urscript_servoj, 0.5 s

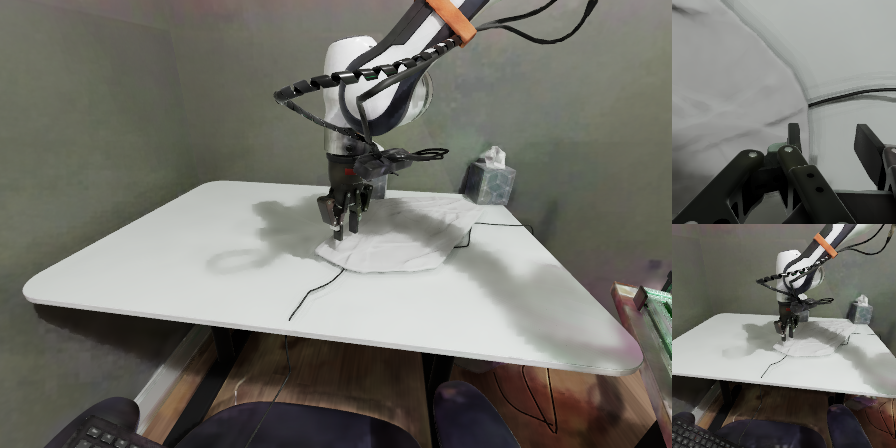R joints -10 28 8 -111 -6 140 14, 620 -30 107, -1 -1 -100, 23 97 -1, 45. Camera 351 456 390, 47 -77 -43, -85 -52 1
servoj([-0.1775, 0.4919, 0.1374, -1.9401, -0.1087, 2.4430, 0.2472])
rq_move(125)

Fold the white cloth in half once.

servoj([-0.1866, 0.6389, 0.1246, -1.7821, -0.1182, 2.4440, 0.2178])
rq_move(126)
